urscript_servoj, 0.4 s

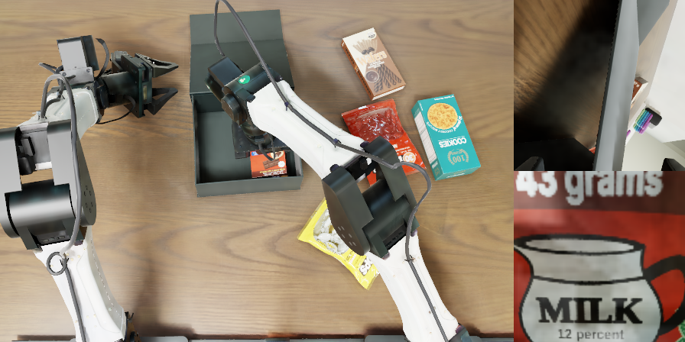R joints 38 141 118 -70 9 33, 384 9 27, 6 -16 -98, 8 -98 17, 66. L joints 9 128 80 -7 56 -66, 508 195 75, 46 -76 -46, 58 -13 81, 48. Camera 34 47 903, 33 -2 -95, -1 -100 2
servoj([0.6692, 2.4559, 2.0522, -1.2201, 0.1611, 0.5841]) # right
rq_move(68) # right
servoj([0.1604, 2.2298, 1.4021, -0.1212, 0.9844, -1.1537]) # left
rq_move(117) # left

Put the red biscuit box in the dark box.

servoj([0.6671, 2.4526, 2.0416, -1.2093, 0.1696, 0.5825]) # right
rq_move(184) # right
rq_move(114) # left
